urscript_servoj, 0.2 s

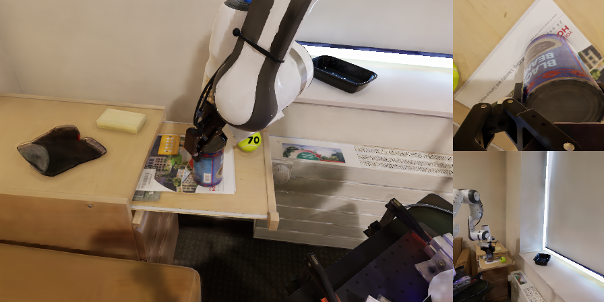R joints 13 30 -1 -137 -7 179 7, 526 122 6, 20 3 -98, -17 98 0, 74. Camera 74 410 458, 61 -46 -64, -55 -83 7
servoj([0.2211, 0.5313, -0.0098, -2.3825, -0.1147, 3.1237, 0.1236])
rq_move(34)

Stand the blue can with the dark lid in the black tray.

servoj([0.1988, 0.4423, 0.0084, -2.4123, -0.1121, 3.0639, 0.1130])
rq_move(153)
